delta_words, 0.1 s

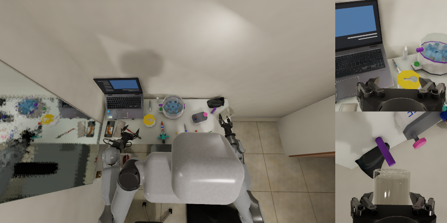R 437 1117 391, -3 25 97, -87 -48 10, 81. L -275 1045 277, 25 56 79, 95 0 -30, 89. Camera 1296, -2 93 36, 100 2 0

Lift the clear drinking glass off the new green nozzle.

R right 3 down 24 near 7 tipaway 2 ccw 1 tipright 9 close 41
